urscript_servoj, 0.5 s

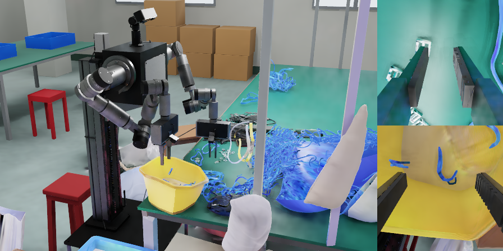R joints 126 -124 -78 -125 -65 141 -45, 241 -265 162, 0 0 -100, -6 -100 0, 55. L joints -113 -103 152 -94 -16 116 17, 337 98 41, 1 0 -100, -100 -7 -1, 21. Camera 847 -1682 869, -32 88 -34, 94 34 0
servoj([2.1952, -2.1585, -1.3609, -2.1885, -1.1258, 2.4674, -0.7852]) # right
rq_move(103) # right
servoj([-1.9756, -1.8016, 2.6496, -1.6445, -0.2712, 2.0185, 0.3007]) # left
rq_move(197) # left

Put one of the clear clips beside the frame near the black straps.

servoj([-2.0567, -1.7649, 2.6586, -1.5917, -0.3710, 1.9678, 0.4274]) # left
